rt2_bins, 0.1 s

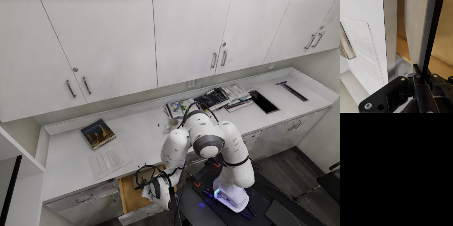R 367 394 51, 77 12 -63, -64 22 -74, 6. Camera -100 558 1185, 53 -47 -71, -67 -75 0

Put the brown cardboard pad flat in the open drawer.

0 133 126 121 126 122 129 255
